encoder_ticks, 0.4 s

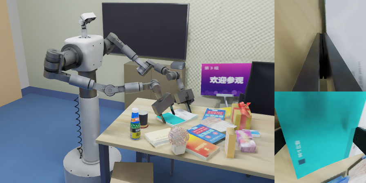R joints 162 -108 -116 -23 25 70 -121, 662 34 37, 31 27 -91, 48 78 40, 94. L joints -141 -89 143 -43 -38 52 1, 786 228 23, 43 -25 -87, -55 -83 -3, 0. Camera 1034 -1675 877, -32 88 -34, 94 34 0
3891,814,726,1790,2336,2850,674,94,447,1035,3673,1554,1618,2636,2058,0

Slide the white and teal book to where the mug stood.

3794,762,732,1625,2236,2932,1058,94,397,1013,3638,1669,1459,2659,2453,0
